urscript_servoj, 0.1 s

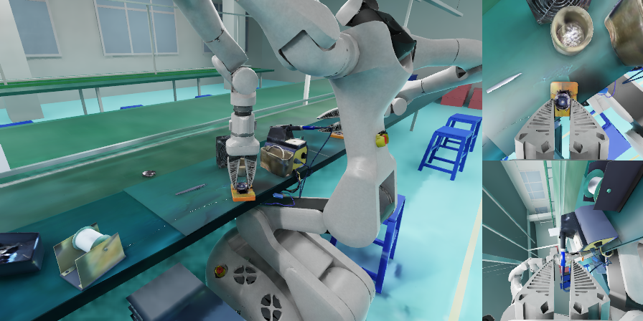R joints -163 -35 58 -129 117 -66 40, 153 -182 188, 47 87 -14, -22 -4 -97, 40. L joints -75 42 161 -151 -143 29 36, 232 187 40, 1 0 -100, -63 -78 -1, 39. Camera -287 745 462, 62 -67 -40, -73 -69 1
servoj([-2.8469, -0.6039, 1.0120, -2.2502, 2.0378, -1.1453, 0.6994]) # right
rq_move(170) # right
servoj([-1.3028, 0.7390, 2.8177, -2.6300, -2.4898, 0.5083, 0.6250]) # left
rq_move(173) # left

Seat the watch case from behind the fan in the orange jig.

rq_move(168) # right
servoj([-1.2760, 0.7611, 2.8082, -2.6282, -2.4891, 0.5086, 0.6513]) # left
rq_move(184) # left
